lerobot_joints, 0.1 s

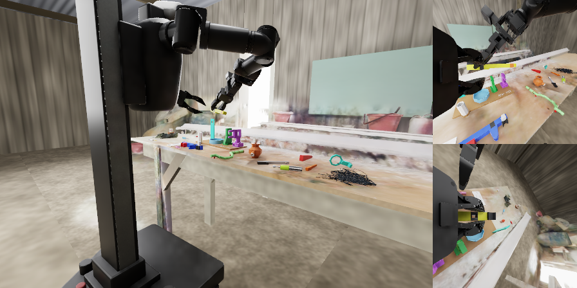R joints -85 -47 90 -104 -98 36 4, 471 28 219, 20 75 -63, 81 -49 -33, 24. L joints 53 150 28 -155 46 47 55, 369 34 233, 67 -60 -43, -31 30 -90, 38. Camera -577 -840 258, 76 62 -18, 63 -77 0
{"right_j1.pos": -84.6, "right_j2.pos": -46.9, "right_j3.pos": 90.0, "right_j4.pos": -104.5, "right_j5.pos": -98.3, "right_j6.pos": 35.6, "right_j7.pos": 4.4, "right_grip.pos": 26, "left_j1.pos": 53.2, "left_j2.pos": 150.4, "left_j3.pos": 27.6, "left_j4.pos": -154.6, "left_j5.pos": 46.4, "left_j6.pos": 46.6, "left_j7.pos": 54.9, "left_grip.pos": 41}

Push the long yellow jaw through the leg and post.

{"right_j1.pos": -84.6, "right_j2.pos": -46.9, "right_j3.pos": 90.0, "right_j4.pos": -104.5, "right_j5.pos": -98.3, "right_j6.pos": 35.6, "right_j7.pos": 4.4, "right_grip.pos": 11, "left_j1.pos": 46.3, "left_j2.pos": 149.8, "left_j3.pos": 24.3, "left_j4.pos": -154.4, "left_j5.pos": 47.9, "left_j6.pos": 44.1, "left_j7.pos": 49.5, "left_grip.pos": 41}
